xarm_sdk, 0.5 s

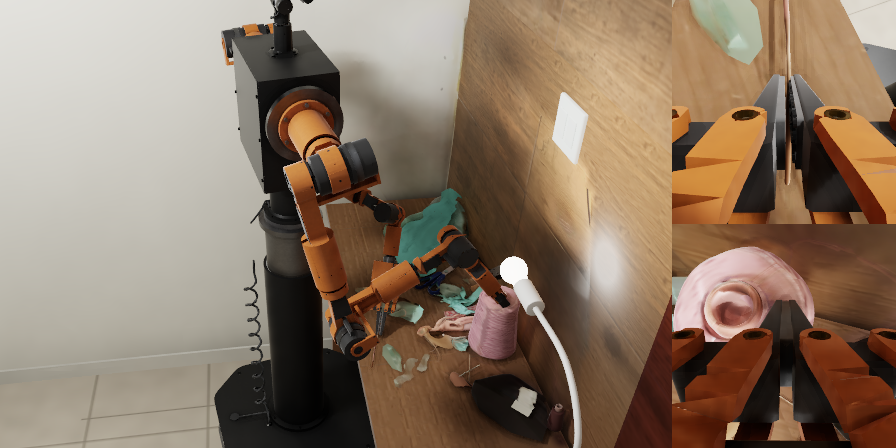R 478 -288 190, 59 5 -81, 9 -100 0, 0. L 210 -116 21, -30 -48 -83, -85 52 1, 2. Base. Camera -343 -1446 1359, 25 79 -56, 95 -30 0
right.set_servo_cartesian([478.3, -288.2, 189.9, -179.7, -36.1, 4.7])
right.set_gripper_position(0)
left.set_servo_cartesian([210.1, -116.4, 21.3, 179.4, -34.1, -121.0])
left.set_gripper_position(29)
base.move(0.0, 0.0, 0.0)

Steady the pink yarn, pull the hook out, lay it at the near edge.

right.set_servo_cartesian([475.9, -288.4, 190.1, -179.7, -35.4, 4.7])
right.set_gripper_position(176)
left.set_servo_cartesian([212.0, -114.4, 18.8, 179.4, -33.9, -120.7])
left.set_gripper_position(302)
